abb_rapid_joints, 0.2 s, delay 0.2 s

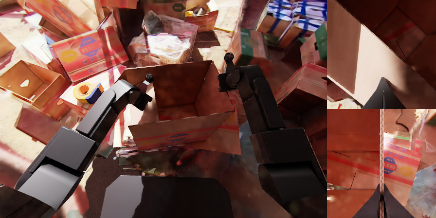R joints -23 13 10 -79 -16 4 71, 639 -224 579, 47 9 -88, 19 -98 1, 3. L joints 20 -14 -26 78 24 -17 -67, 575 108 525, 32 -29 -90, -61 -79 4, 0. Torso joints 176. Base. Camera 218 24 1073, 51 1 -86, 2 -100 1
T_ROB_R: MoveAbsJ [-22.8,12.8,9.6,-79.3,-16.1,4.3,71.3], vmax, fine, tool0;
T_ROB_R: g_MoveTo 3.3;
T_ROB_L: MoveAbsJ [20.1,-14.0,-25.6,78.4,23.5,-16.6,-66.6], vmax, fine, tool0;
T_ROB_L: g_MoveTo 0.0;
Set_torso [176.2];
Set_base [0.0,0.0,0.0];

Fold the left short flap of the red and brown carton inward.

T_ROB_R: MoveAbsJ [-22.9,13.0,9.5,-79.0,-16.6,4.4,71.7], vmax, fine, tool0;
T_ROB_R: g_MoveTo 0.0;
T_ROB_L: MoveAbsJ [22.1,-12.0,-27.8,69.1,21.9,-18.3,-61.5], vmax, fine, tool0;
